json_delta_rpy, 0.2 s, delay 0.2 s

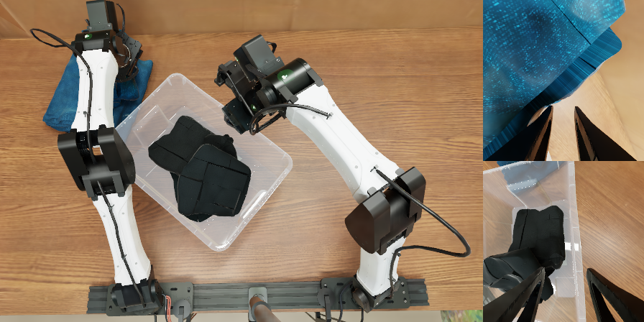R 387 38 194, 20 39 -90, 70 -70 -15, 52. L 598 320 110, 49 5 -87, 76 -52 40, 28. Camera 30 35 898, 33 -1 -94, -3 -100 0

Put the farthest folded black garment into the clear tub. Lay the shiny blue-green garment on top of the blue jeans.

{"right": {"position": {"x": 5.7, "y": -0.9, "z": -1.1}, "rotation": {"roll": 0.5, "pitch": -0.8, "yaw": 0.7}, "grip": 0.58}, "left": {"position": {"x": -1.5, "y": 5.9, "z": -0.3}, "rotation": {"roll": 0.1, "pitch": 0.1, "yaw": -0.2}}}
